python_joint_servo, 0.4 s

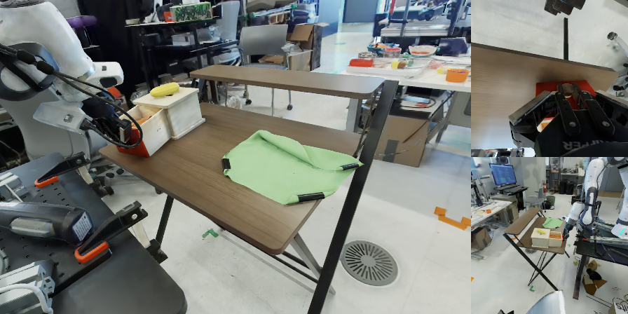R joints 9 34 14 -144 13 196 -14, 459 208 48, 24 19 -95, -37 93 9, 23. Camera 295 -458 342, 54 66 -52, 73 -68 -10
arm.servo_j([0.165, 0.600, 0.253, -2.513, 0.235, 3.417, -0.250])
arm.gripper.move(0.023)

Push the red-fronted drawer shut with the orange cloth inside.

arm.servo_j([0.489, 0.557, 0.198, -2.629, 0.606, 3.555, -0.037])
arm.gripper.move(0.000)
